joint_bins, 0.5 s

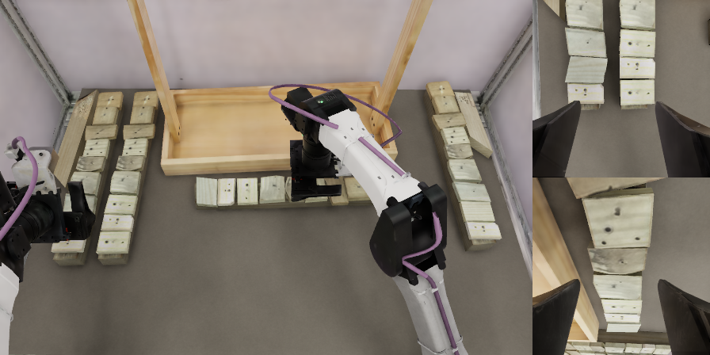R joints 28 141 138 -85 4 117, 433 -54 91, 3 -5 -100, -100 -1 -3, 80. L joints 22 64 53 -34 17 14, 299 381 186, 73 -2 -69, 0 -100 3, 79. Camera -20 6 875, 51 1 -86, 1 -100 -1

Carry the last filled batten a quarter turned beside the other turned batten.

128 128 129 128 128 128 231 127 128 129 127 126 128 232
